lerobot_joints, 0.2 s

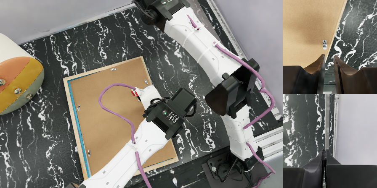R joints 18 135 136 -53 45 -18, 557 -264 207, 64 -54 -54, 3 -69 72, 1. L joints -63 126 111 -66 -10 -75, 199 -103 80, 24 -7 -97, 21 -97 12, 15. Camera 142 2 757, 27 -10 -96, -35 -94 0
{"right_j1.pos": 17.9, "right_j2.pos": 134.7, "right_j3.pos": 136.1, "right_j4.pos": -52.8, "right_j5.pos": 44.6, "right_j6.pos": -18.3, "right_grip.pos": 1, "left_j1.pos": -63.3, "left_j2.pos": 125.8, "left_j3.pos": 110.8, "left_j4.pos": -66.1, "left_j5.pos": -10.4, "left_j6.pos": -75.3, "left_grip.pos": 17}

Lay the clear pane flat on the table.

{"right_j1.pos": 18.3, "right_j2.pos": 137.7, "right_j3.pos": 138.5, "right_j4.pos": -53.0, "right_j5.pos": 46.3, "right_j6.pos": -18.6, "right_grip.pos": 0, "left_j1.pos": -59.6, "left_j2.pos": 123.0, "left_j3.pos": 107.7, "left_j4.pos": -67.3, "left_j5.pos": -7.9, "left_j6.pos": -65.5, "left_grip.pos": 27}
